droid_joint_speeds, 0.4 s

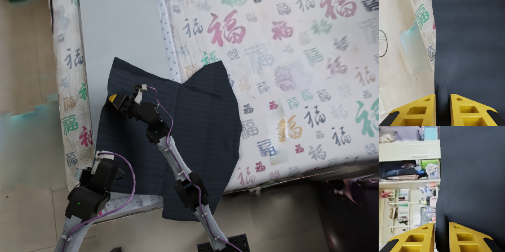R joints 18 156 139 16 -34 92, 660 33 230, 61 79 -1, -4 2 -100, 9. L joints -34 113 121 -82 -32 -2, 395 121 276, 49 31 -81, -31 -81 -50, 9. Camera 285 -187 1200, 21 -5 -98, -20 -98 1

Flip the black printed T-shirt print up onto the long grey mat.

[0.00, 0.01, 0.02, -0.04, 0.00, -0.02, 1.00, 0.00, 0.01, 0.01, -0.02, 0.01, 0.01, 1.00]
